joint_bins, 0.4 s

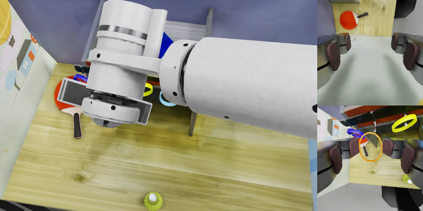R joints 40 111 148 74 -66 45 94, 430 145 382, 47 26 -84, -5 -95 -32, 48. L joints 143 -53 4 62 -111 -120 -122, 427 433 514, -1 -3 -100, -100 0 1, 102. Camera 61 -51 1092, 45 7 -89, 15 -99 0

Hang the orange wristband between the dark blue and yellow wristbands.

123 127 123 127 126 124 127 119 128 128 128 128 128 128 128 255
